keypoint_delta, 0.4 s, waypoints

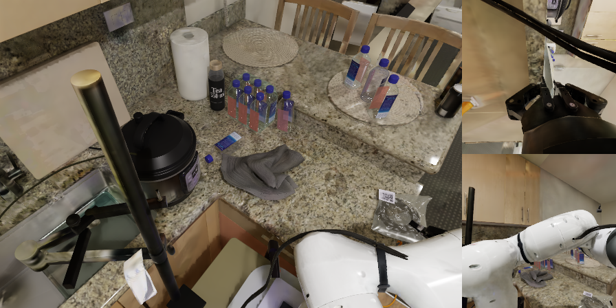R 587 881 453, -65 0 76, 0 -100 1, 17. Camera 890, 0 75 66, 100 0 0

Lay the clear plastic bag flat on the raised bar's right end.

R492427501531482523531516523
